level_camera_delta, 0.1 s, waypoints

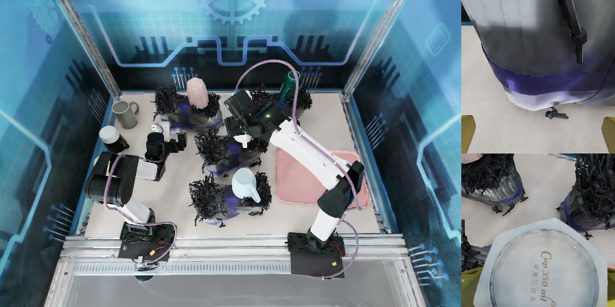R 45 686 522, -10 76 64, 96 -9 26, 75. L -251 878 606, 7 39 92, 100 -6 -5, 93. Camera 963, 0 86 50, 100 0 0

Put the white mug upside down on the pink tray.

R502464502511503506490 L500500500
